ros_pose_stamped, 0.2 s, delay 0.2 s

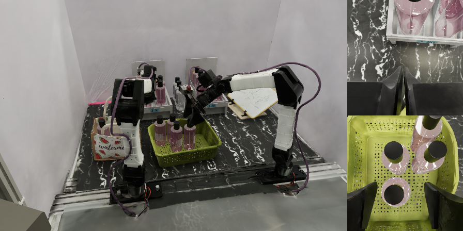R 250 54 165, -5 82 -56, 100 8 3, 76. L 429 232 176, 80 10 -59, 12 -99 0, 0. Camera -653 264 776, 83 -14 -54, -16 -99 0
right_pose: {position: {x: 0.2503, y: 0.0544, z: 0.1652}, orientation: {x: -0.595, y: -0.654, z: -0.325, w: 0.335}}
right_gripper: {position: 0.0756}
left_pose: {position: {x: 0.4294, y: 0.2320, z: 0.1757}, orientation: {x: -0.890, y: -0.050, z: -0.453, w: 0.028}}
left_gripper: {position: 0.0000}

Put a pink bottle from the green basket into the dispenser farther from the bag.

right_pose: {position: {x: 0.2463, y: 0.0624, z: 0.1058}, orientation: {x: -0.601, y: -0.650, z: -0.322, w: 0.335}}
right_gripper: {position: 0.0758}
left_pose: {position: {x: 0.4294, y: 0.2321, z: 0.1757}, orientation: {x: -0.890, y: -0.050, z: -0.453, w: 0.028}}
